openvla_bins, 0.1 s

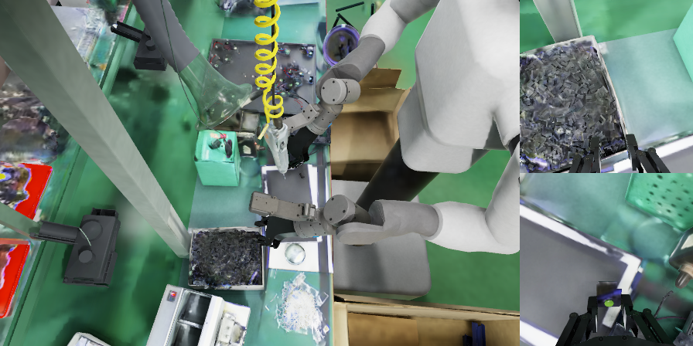R 72 -31 956, -46 62 63, -51 -77 39, 25. L -4 140 825, -67 22 71, 19 -87 45, 27. Camera 893, 0 -46 -89

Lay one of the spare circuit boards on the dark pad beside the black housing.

129 135 132 127 128 126 0 124 131 127 127 129 121 98
